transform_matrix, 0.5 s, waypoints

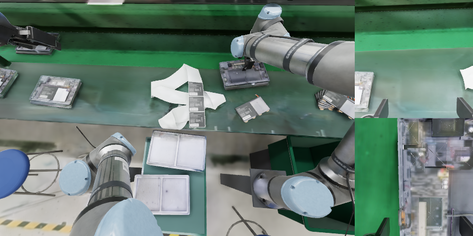R 674 -303 26, 0 0 -100, -98 -19 0, 88. L 370 441 431, 48 0 -88, -2 -100 -1, 87. Camera 51 15 753, 33 6 -94, 7 -100 -4
right matrix: 0.188 -0.982 0.002 0.674 -0.982 -0.188 0.000 -0.303 0.000 -0.002 -1.000 0.026; gripper: 0.088
left matrix: 0.877 -0.019 0.480 0.370 -0.022 -1.000 0.001 0.441 0.479 -0.011 -0.878 0.431; gripper: 0.087

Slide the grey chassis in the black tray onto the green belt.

right matrix: 0.189 -0.982 0.003 0.673 -0.982 -0.189 -0.001 -0.303 0.001 -0.002 -1.000 0.021
